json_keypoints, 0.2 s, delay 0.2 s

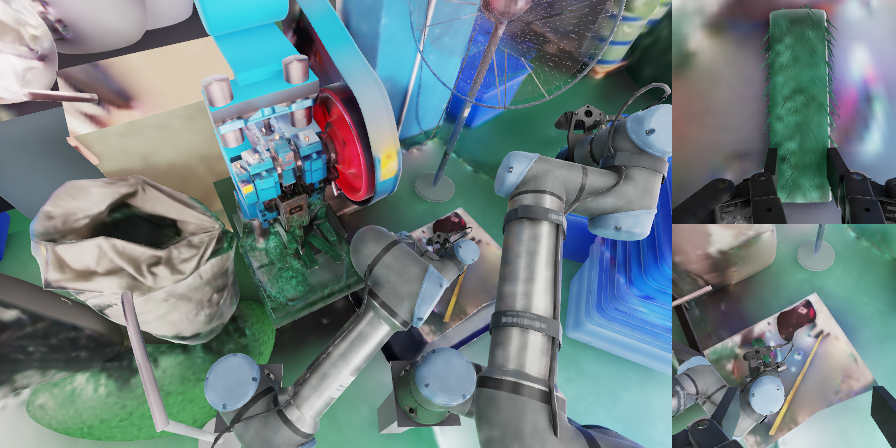R 373 -463 485, 48 -1 -87, -2 -100 0, 87. L 475 -376 -138, 33 10 -94, 30 -95 0, 35. Camera -158 22 1089, 57 -3 -82, -3 -100 1
{"right": {"points": [315.3, -461.7, 589.6, 374.3, -409.1, 484.5, 372.6, -516.5, 484.7]}, "left": {"points": [436.0, -388.5, -24.9, 483.5, -402.3, -137.7, 466.7, -349.6, -137.6]}}

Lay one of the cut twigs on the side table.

{"right": {"points": [315.3, -461.7, 589.6, 374.3, -409.1, 484.6, 372.6, -516.5, 484.8]}, "left": {"points": [436.5, -389.3, -28.1, 487.1, -414.0, -141.3, 463.0, -338.6, -140.8]}}
